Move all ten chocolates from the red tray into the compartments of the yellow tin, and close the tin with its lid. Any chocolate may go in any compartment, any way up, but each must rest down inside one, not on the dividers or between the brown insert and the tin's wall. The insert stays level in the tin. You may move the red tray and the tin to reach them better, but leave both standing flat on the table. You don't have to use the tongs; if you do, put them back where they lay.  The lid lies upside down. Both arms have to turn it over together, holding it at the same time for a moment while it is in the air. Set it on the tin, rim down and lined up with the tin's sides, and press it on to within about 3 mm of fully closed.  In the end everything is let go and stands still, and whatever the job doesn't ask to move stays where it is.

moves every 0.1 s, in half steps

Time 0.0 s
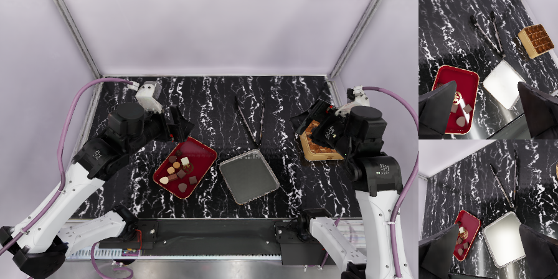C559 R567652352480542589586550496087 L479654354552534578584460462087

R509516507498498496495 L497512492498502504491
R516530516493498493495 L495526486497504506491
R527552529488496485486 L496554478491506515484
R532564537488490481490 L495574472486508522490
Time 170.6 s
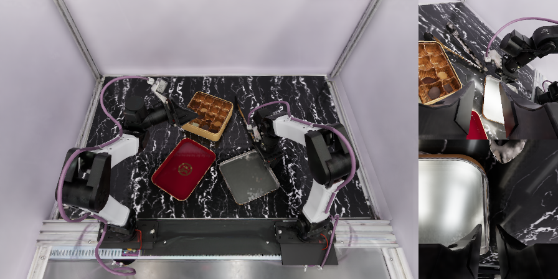C559 R559735356503600500590497543022 L487680382588501547539442428035

R500500496500500500478
R502500496500500500478
R502500496500500500488
R502500496
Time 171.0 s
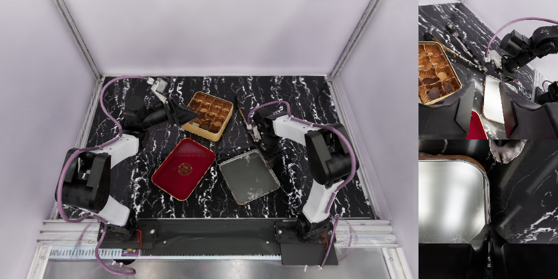C559 R559735356503600500590498543002 L487680382588501547539442428035

R502500496
R502500496
R500478498502500502499
R500454500
R495426511509498505499
R492404519511498507499
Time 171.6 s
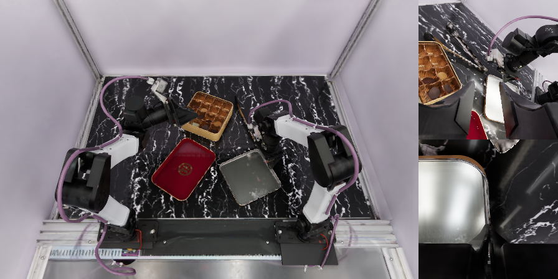C559 R559732356502600501590497543002 L487680382588501547539442428035

R489402527513498507499
R480404540519498510499
R477412547521498512499
R477422547524498514499
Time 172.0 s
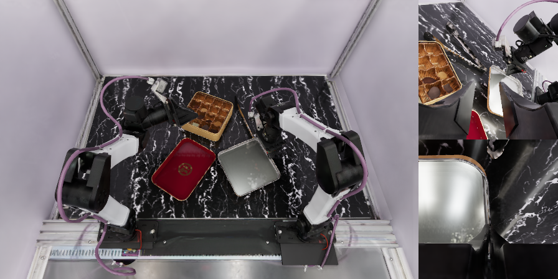C559 R556720362498599511591497542002 L487680382588501547539442428035

R472420557528496517499
R469418566532496519499
R469422566532496519499
R463418572536494520499
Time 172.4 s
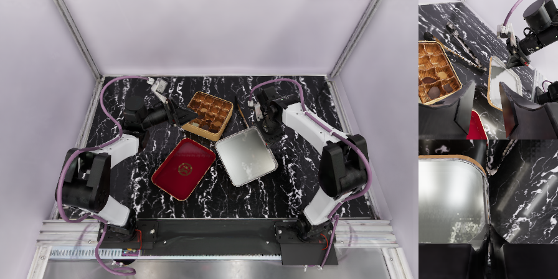C559 R554713368494597521591496542002 L487680382588501547539442428035

R460414579540494522499
R460416579538494522499
R458408585543494524499
R457404587545494526499
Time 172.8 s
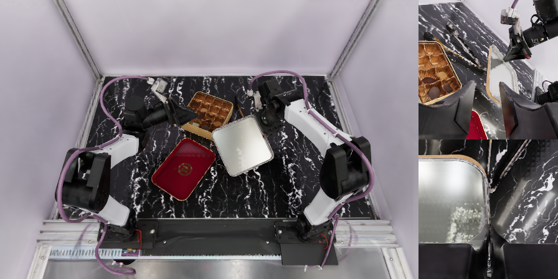C559 R550706376488593534590496543002 L487680382588501547539442428035

R458408583543494526499
R453408591545494526499
R450410600547494525499
R455420589540494522499
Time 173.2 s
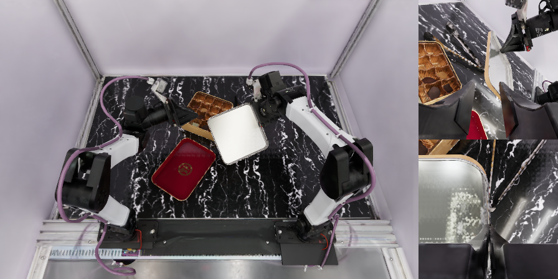C559 R546698385481586546590497543002 L487680382588501547539442428035

R453420593543494524499
R452420597543492524499
R455426591538492522499
R454420597543492524499
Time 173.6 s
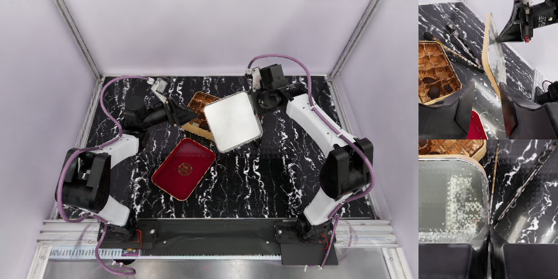C559 R541692393474578557590498544002 L487680382588501547539442428035

R457420595542494522499
R459420591540494522499
R468428576534496519499
R471434567532496517499 L500486496504500500500
